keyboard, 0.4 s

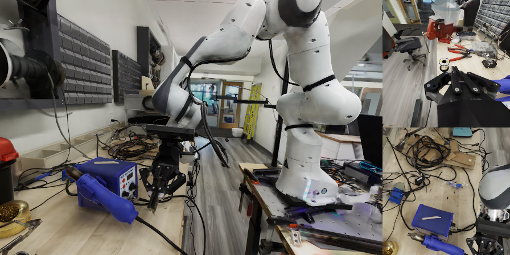R -75 242 310, -12 50 -86, -99 -2 13, 4. Camera 361, 1 19 98, 100 -5 0

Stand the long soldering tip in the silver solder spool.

> d5 f1 s46 k8 q2 j1 x4
